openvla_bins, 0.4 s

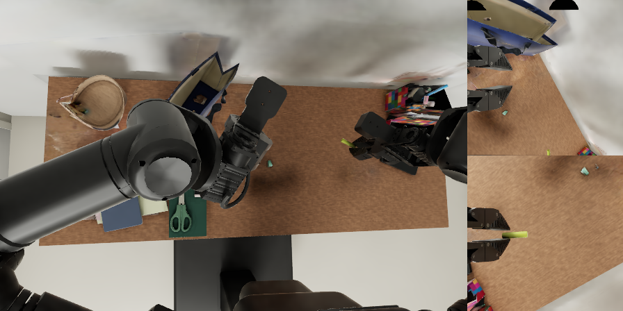R 371 -23 801, -13 2 99, 51 -86 8, 15. L 28 -63 584, 7 -30 95, 86 51 9, 29. Camera 848, 16 -7 -99

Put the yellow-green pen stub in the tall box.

215 112 132 138 138 103 0 150 152 173 109 116 106 67
